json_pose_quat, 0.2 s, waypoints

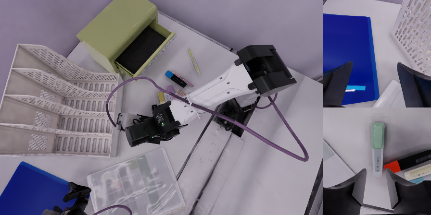R 230 -24 53, 35 15 -93, 41 -91 1, 38. L 359 320 96, 98 2 -19, 5 -99 12, 87. Camera 150 21 736, 14 -21 -97, -85 -53 -1
{"right": {"position": [0.230, -0.024, 0.053], "rotation": [0.037, -0.959, -0.207, -0.188], "gripper": 0.038}, "left": {"position": [0.359, 0.320, 0.096], "rotation": [0.032, 0.770, 0.057, 0.634], "gripper": 0.087}}

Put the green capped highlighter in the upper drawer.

{"right": {"position": [0.240, -0.021, 0.049], "rotation": [0.040, -0.959, -0.201, -0.194]}}
